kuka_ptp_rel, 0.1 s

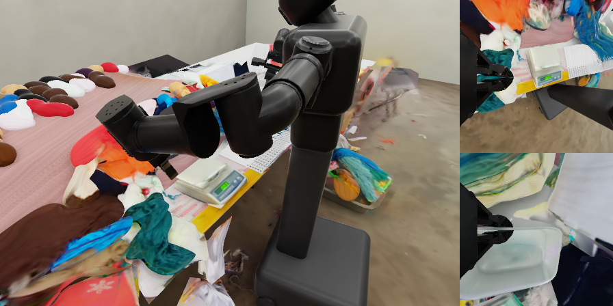R joints 94 -93 -73 -86 -74 51 6, 366 -632 108, 25 -16 -96, 12 -97 19, 3. L joints 78 90 64 -98 16 -23 -77, 322 389 212, -14 -39 -91, -90 43 -4, 0. Camera -113 920 736, 35 -75 -56, -91 -42 0

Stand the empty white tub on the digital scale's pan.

R: PTP_REL {A1 -0.56, A2 0.98, A3 -0.50, A4 -1.11, A5 0.41, A6 0.90, A7 0.10}
R: GRIP(0.0)
